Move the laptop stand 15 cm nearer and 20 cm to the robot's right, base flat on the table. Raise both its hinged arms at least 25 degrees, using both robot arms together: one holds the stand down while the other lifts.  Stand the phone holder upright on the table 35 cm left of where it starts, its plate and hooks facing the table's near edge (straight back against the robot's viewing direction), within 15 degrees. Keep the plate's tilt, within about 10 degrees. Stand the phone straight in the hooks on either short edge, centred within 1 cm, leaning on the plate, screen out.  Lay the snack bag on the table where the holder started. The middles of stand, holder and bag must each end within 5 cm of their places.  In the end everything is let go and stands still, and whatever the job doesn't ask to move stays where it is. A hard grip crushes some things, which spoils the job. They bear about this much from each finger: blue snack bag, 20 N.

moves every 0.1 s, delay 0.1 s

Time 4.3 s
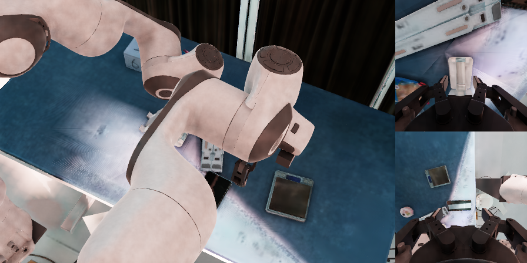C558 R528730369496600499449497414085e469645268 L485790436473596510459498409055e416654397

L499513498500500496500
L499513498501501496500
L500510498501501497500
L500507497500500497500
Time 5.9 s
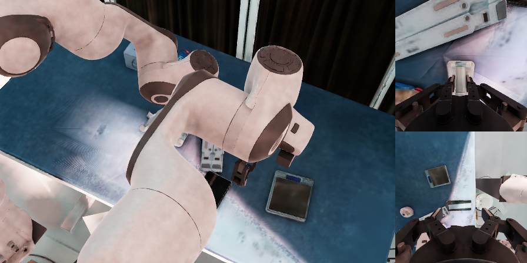C558 R528730369496600499449497414085e469645268 L485795436476597510459500409022e417655399

L499498500500500500478
L500498500500500500478
hold
hold
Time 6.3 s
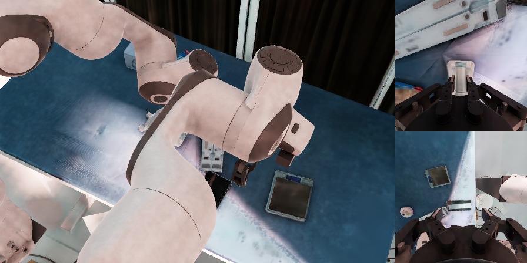C558 R528730369496600499449497414085e469645268 L484795436476597511459500409022e417655398

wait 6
L500490498
L500480496
L496463495500499500490
L491449494499497501490
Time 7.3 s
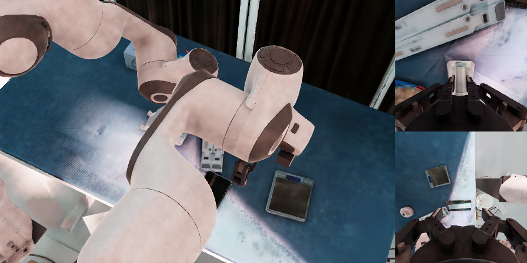C558 R528730369496600499449497414085e469645268 L485793436477597511460501409022e415654397

L477453502499491502490
L465462511499486502490
L467478510498488502490
L463491514498485502490
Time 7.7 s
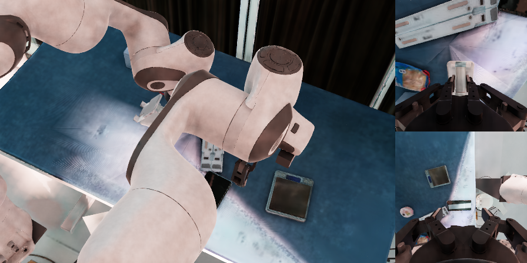C558 R528730369496600499449497414085e469645268 L481780437477597510469502405022e410648391

L461499516498482502490
L468501513498484501490
L466501515498481501490
L465500517499479501490
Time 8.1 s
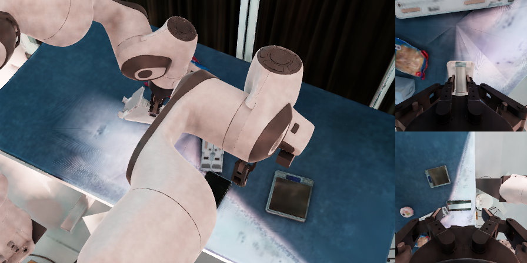C558 R528730369496600499449497414085e469645268 L470780443475597505483501401022e405646391

L472499514499482501490
L469498516499481500490
L467498517499479500490
L473498513500482500490
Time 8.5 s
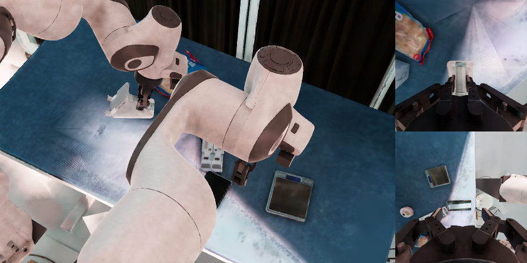C558 R528730369496600499449497414085e469645268 L461780448474597500502500400022e403646391

L470499515500481500490
L468499517500479500490
L474499513499482500490
L470499516499481500490
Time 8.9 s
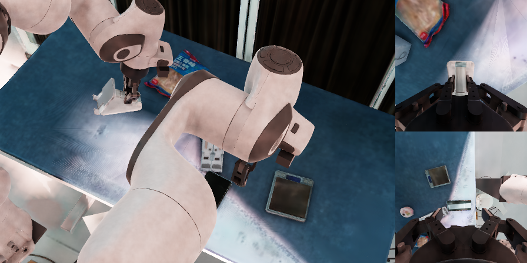C558 R528730369496600499449497414085e469645268 L451781454475597495520500402022e400645392

L468500518499479500490
L474499514499482500490
L471499516499481500490
L469500517499479500490
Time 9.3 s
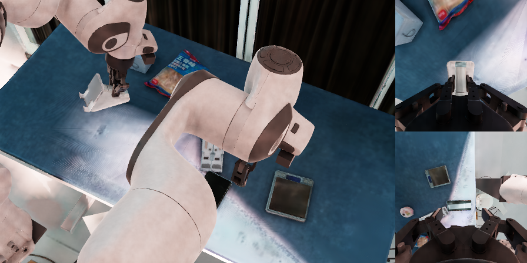C558 R528730369496600499449497414085e469645268 L442781460476597491537500407022e398645394

L475499514499482501490
L471500517499481501490
L470500519499479500490
L476500516499482500490
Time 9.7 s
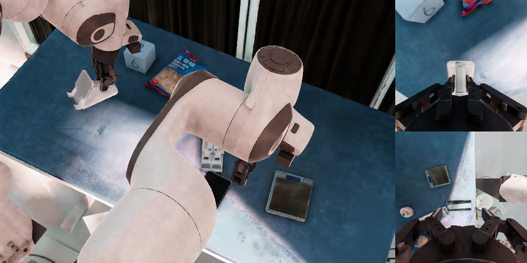C558 R528730369496600499449497414085e469645268 L432781465478597487554501416022e395645395

L473500519498481500490
L471501522498479500490
L478501519498482500490
L475502522498481501490
